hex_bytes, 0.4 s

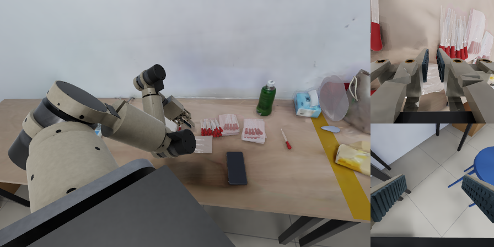R 610 720 -116, 53 74 42, 61 1 -80, 76. L -66 623 576, 50 86 3, 86 -50 8, 12. Base. Head 52 52. Camera 684, -11 72 68, 99 15 0

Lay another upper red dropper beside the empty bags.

8037FC8028008008000007CB90791D6F87E475AD61800800803800800
